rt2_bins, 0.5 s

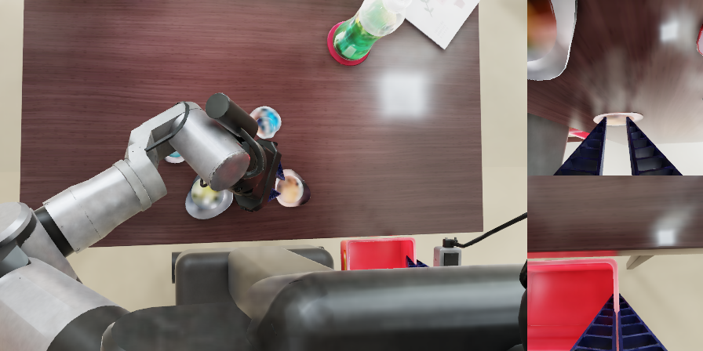R 19 -259 -31, 52 1 -85, 1 -100 0, 5. L 174 26 14, -16 -51 -85, 95 -31 1, 27. Camera 143 212 865, 6 -18 -98, -2 -98 18

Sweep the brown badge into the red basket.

0 128 128 128 128 128 128 255 123 110 128 128 128 117 189
